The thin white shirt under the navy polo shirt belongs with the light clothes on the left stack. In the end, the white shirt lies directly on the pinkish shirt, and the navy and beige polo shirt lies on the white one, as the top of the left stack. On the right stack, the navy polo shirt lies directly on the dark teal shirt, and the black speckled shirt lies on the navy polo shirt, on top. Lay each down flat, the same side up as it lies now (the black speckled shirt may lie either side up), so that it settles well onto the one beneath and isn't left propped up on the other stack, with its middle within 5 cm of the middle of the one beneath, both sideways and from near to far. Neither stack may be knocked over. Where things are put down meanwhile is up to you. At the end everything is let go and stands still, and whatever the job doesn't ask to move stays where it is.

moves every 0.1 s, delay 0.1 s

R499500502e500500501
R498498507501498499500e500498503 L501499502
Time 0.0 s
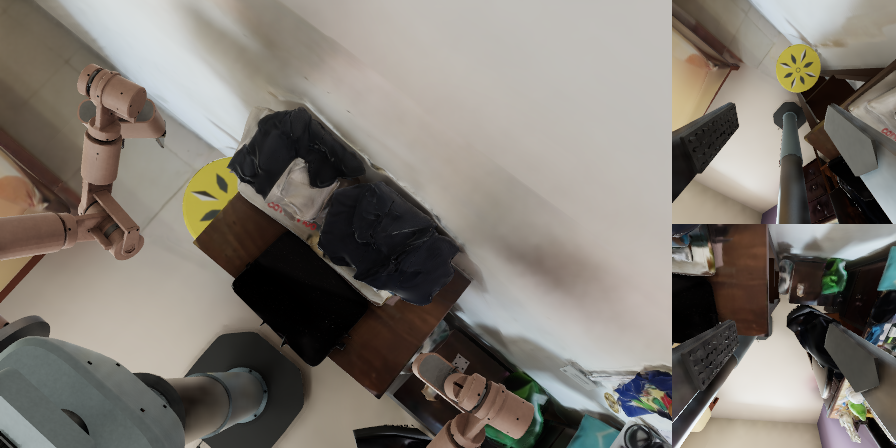C577 R550847245499600503579502438082e537813196 L388848375497600502600503503082e379815326

R496496514502496497500e500496506 L501499502
R493494522502494495500e500494510
R489492528503492494500e499492513
R486490533504491494500e499491515
R483488538505489493500e499488517
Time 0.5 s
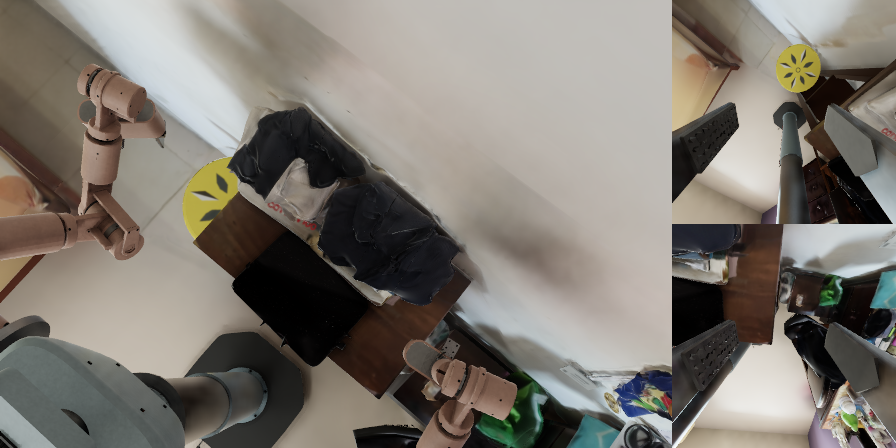C577 R547844255506600507584499446082e536811200 L388848375497600502600503503082e379815326

R479486541506487491500e499486518
R474485543506486490500e499484520
R469484544506485489500e499481522
R465483544507484489500e499479522
R462483542507482489500e499477522
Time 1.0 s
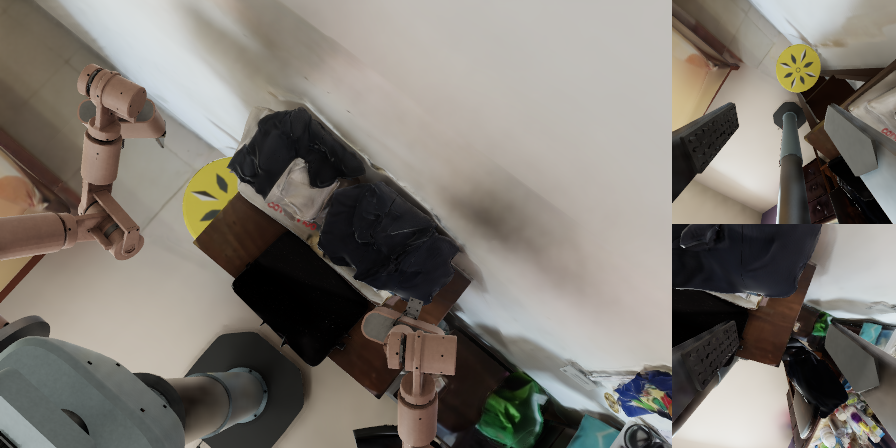C577 R533837277520596521594488467082e536803210 L388848375497600502600503503082e379815326

R459484539507481488500e498475522
R456486535507481487500e498473522
R455489530506481487500e498470522
R457493523505481487500e498468521
R459497517504480487500e498467519
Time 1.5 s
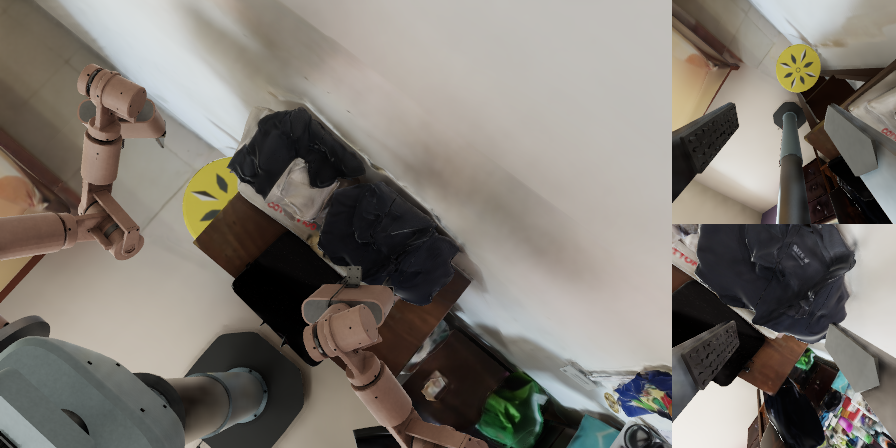C577 R513831294529587539596471494082e535791220 L388848375497600502600503503082e379815326

R463501512503480486500e497466518
R469505506503482486500e496465517
R475509501502482486500e496464515
R483512497500483486500e496464514
R492514494499485487500e495463512
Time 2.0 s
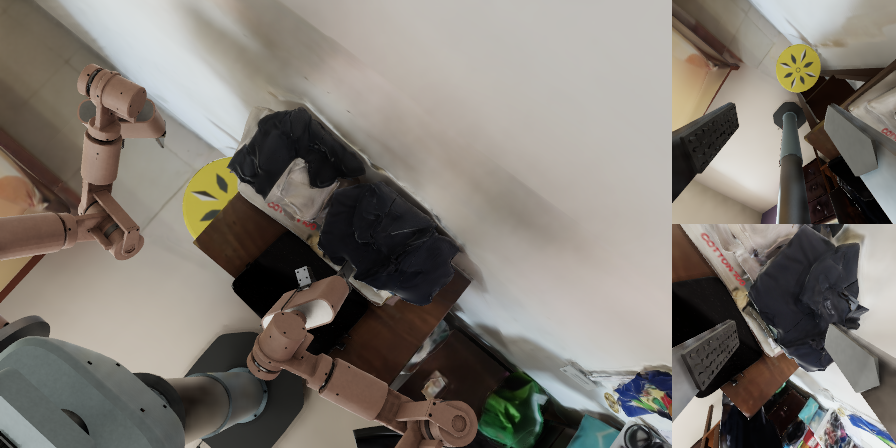C577 R494833299532576556581447525082e533772229 L388848375497600502600503503082e379815326

R500515491498486487500e494463510
R508515489497488486500e493464509
R515514488497490487500e492466508
R521512488497491488500e493467506
R525509488497493488500e493470504
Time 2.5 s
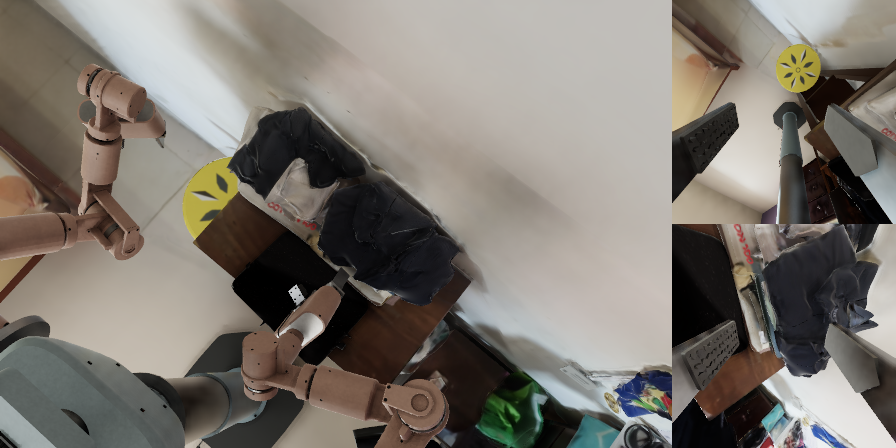C577 R496842294536571561559433544082e530755234 L388848375497600502600503503082e379815326

R527506489497494489500e492473504
R526504491497495490500e493475502
R525502492497497492500e493479502
R522501493498498494500e495483501
R518500495499499495500e496488501
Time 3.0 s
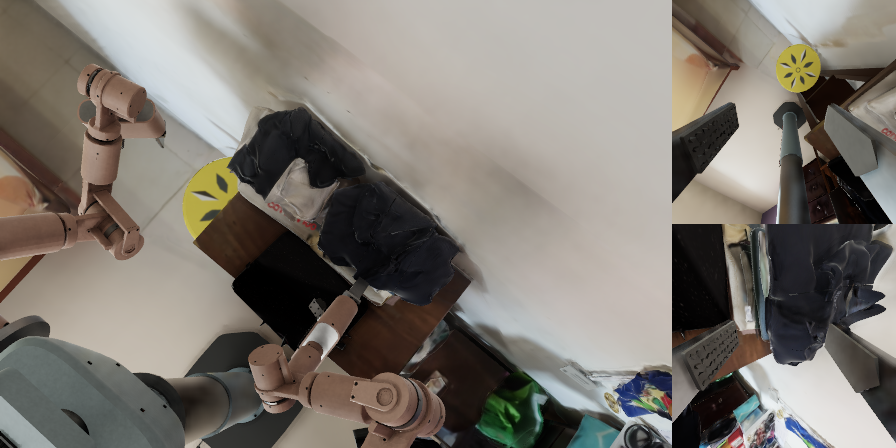C577 R508845289542568560543427553082e526743236 L388848375497600502600503503082e379815326

R511499497499500497500e497493501
R505499499e499497500
R502500500
hold
R502500499
R503500499
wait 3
R501504504501496499500
R502508508503493498500
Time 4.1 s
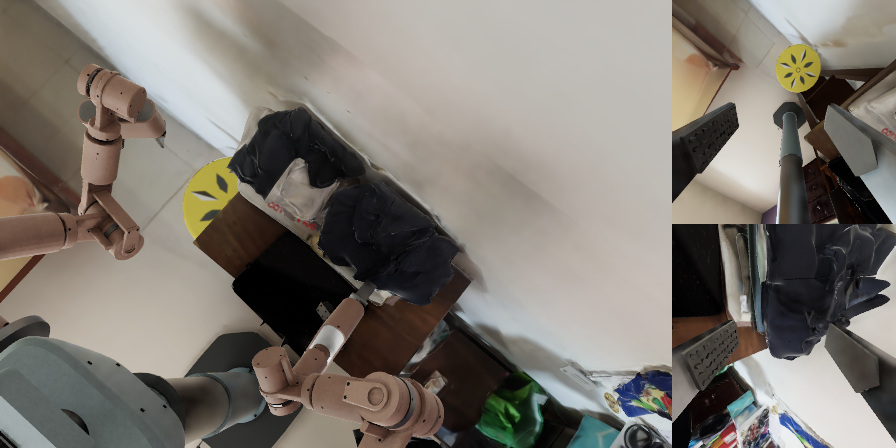C577 R511845288543567561539426554082e525740236 L388848375497600502600503503082e379815326

R503510509503492499500
R503511509503492499500e513514494
R503507505502495499500e510512495
R502508504501496499492
R502509508502494499492
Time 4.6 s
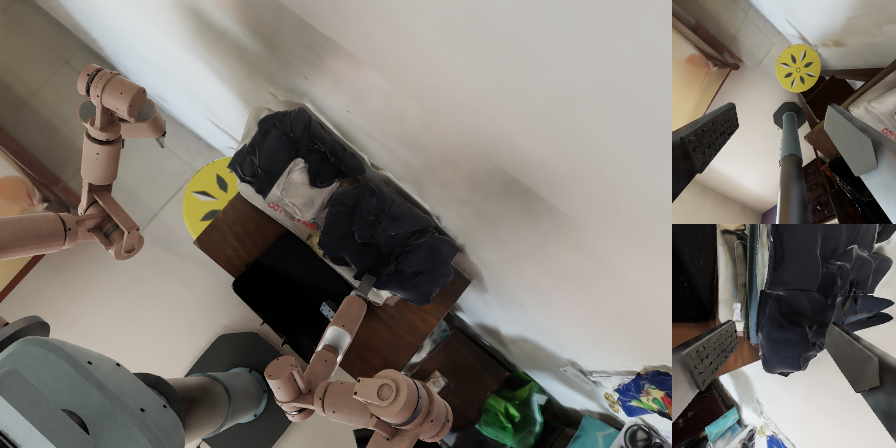C577 R512849292537563568531422555082e529745234 L388848375497600502600503503082e379815326

R503510509502494499500
R504510509502494498500
R503508507502494499500
R504508507501497500500e508510495
R505509509e505510497
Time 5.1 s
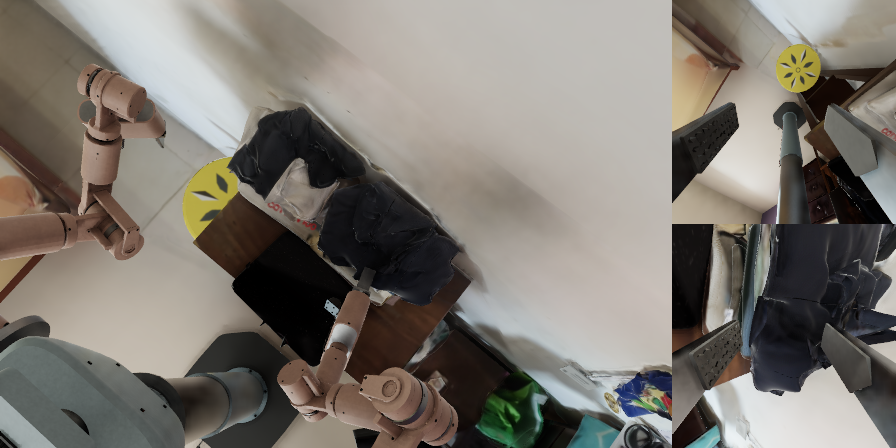C577 R513854297530559575522420555075e532749233 L388848375497600502600503503082e379815326

R505509510501500500500
R503507509
R501504504
R500502501
hold
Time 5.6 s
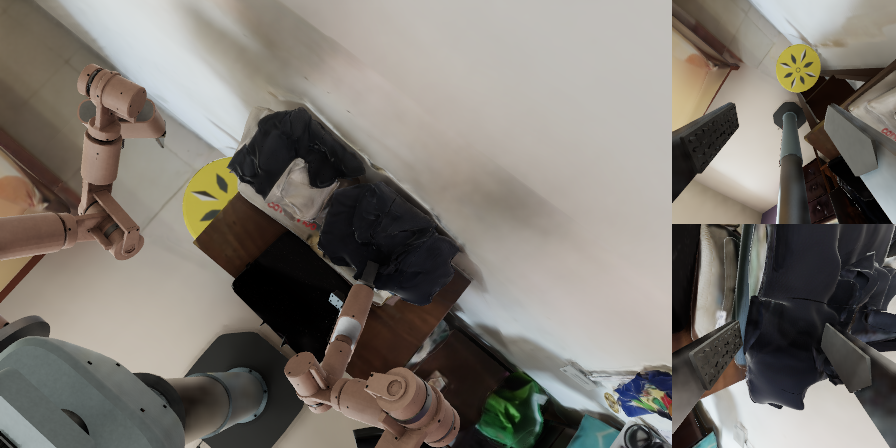C577 R515857301530559575523419554075e533752232 L388848375497600502600503503082e379815326

R500501501
R500500501500499500460
R500500500500499500460
R500500500500500500460
R501500500500501500460
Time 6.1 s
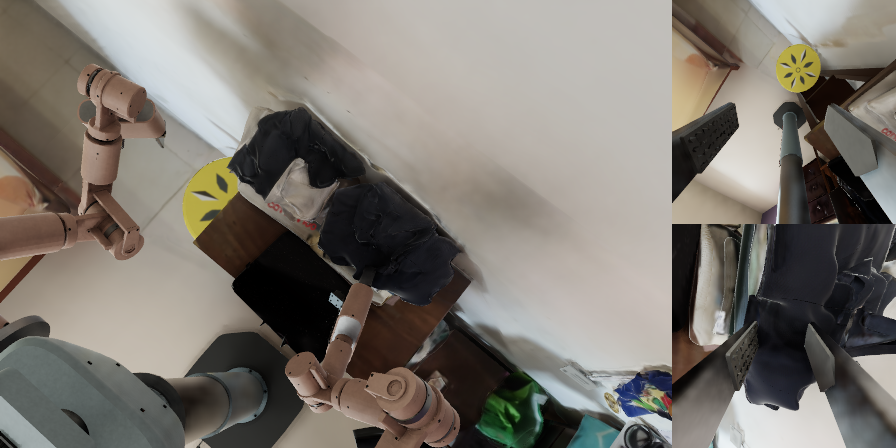C577 R515857301529558576520419555039e533752232 L388848375497600502600503503082e379815326

R500500500500501501465
R500501500500501501468
R500500500500501501469
R500500500500500501469
R500500500500500501470e503503497
